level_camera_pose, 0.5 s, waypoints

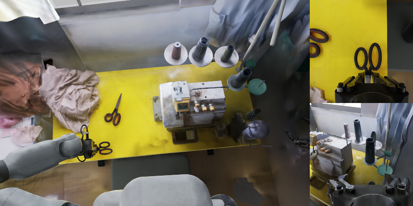R 545 959 214, -43 59 69, 84 -1 53, 89. L -296 1289 158, 20 98 10, 12 7 -99, 19. Camera 1324, 0 95 30, 100 0 0
R636740304457559569584499553089 L426822290520598510512507401019

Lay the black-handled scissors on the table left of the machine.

L425828290519598509512507401000
